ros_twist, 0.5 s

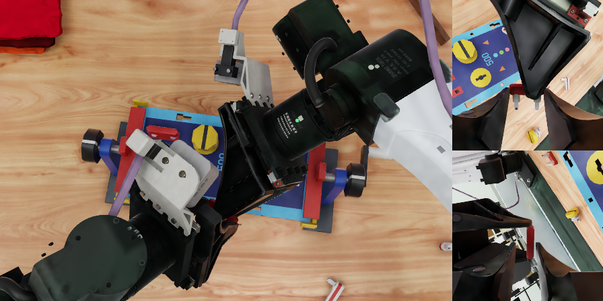R 222 1 216, -35 77 -53, 23 -48 -85, 24. L 209 14 218, 57 -66 -49, -62 -73 27, 41. Camera 148 -1 755, 24 0 -97, 0 -100 0

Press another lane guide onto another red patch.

right_twist: {linear: {x: 0.000, y: 0.001, z: 0.000}, angular: {x: 0.00, y: 0.00, z: 0.00}}
right_gripper: {position: 0.024}
left_twist: {linear: {x: 0.001, y: -0.002, z: 0.003}, angular: {x: -0.01, y: -0.01, z: -0.01}}
left_gripper: {position: 0.000}
